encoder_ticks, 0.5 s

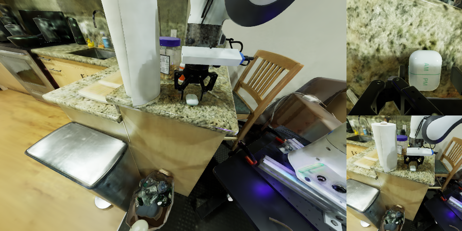R joints 11 -1 30 -133 2 133 68, 372 337 17, -2 0 -100, 47 88 0, 67. Camera 96 574 240, 64 -38 -66, -46 -88 6
2177,2040,2390,530,2065,3558,2818,67

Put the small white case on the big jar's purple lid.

2177,2031,2390,515,2067,3569,2810,67
